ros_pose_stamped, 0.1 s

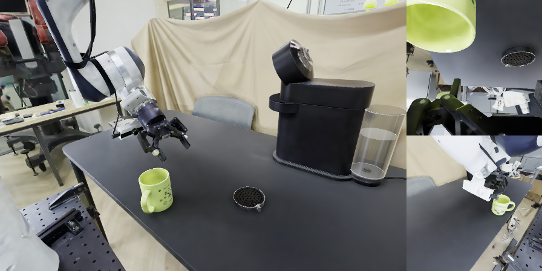R 409 17 144, 5 -73 -69, 100 9 -2, 84. Camera 101 -439 446, 61 67 -42, 72 -69 -7
pose: {position: {x: 0.4088, y: 0.0173, z: 0.1437}, orientation: {x: 0.617, y: 0.680, z: -0.273, w: 0.287}}
gripper: {position: 0.0844}

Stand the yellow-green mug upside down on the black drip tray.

pose: {position: {x: 0.3846, y: 0.0468, z: 0.1389}, orientation: {x: 0.629, y: 0.629, z: -0.338, w: 0.307}}
